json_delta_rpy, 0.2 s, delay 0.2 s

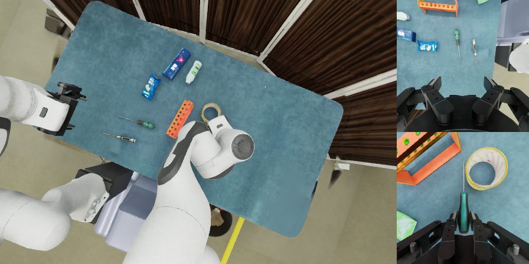R 443 -184 81, 3 17 -98, 75 -66 -9, 24. L 337 253 324, 3 1 -100, -100 1 -3, 85. Camera 399 -120 888, 5 1 -100, 39 -92 1

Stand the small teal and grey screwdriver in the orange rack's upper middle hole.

{"right": {"position": {"x": 2.2, "y": 9.0, "z": 20.6}, "rotation": {"roll": 0.2, "pitch": 5.9, "yaw": -5.6}, "grip": 0.00}}
